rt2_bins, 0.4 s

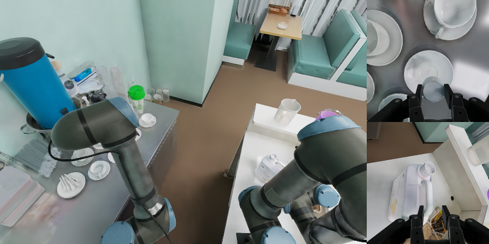R 367 -512 228, 72 -14 -68, 46 -64 62, 36. L 563 489 114, 0 0 -100, 1 -100 0, 42. Camera -109 60 1114, 67 0 -75, 3 -100 2

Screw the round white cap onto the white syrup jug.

0 128 128 128 128 128 128 149 125 56 174 126 130 156 249
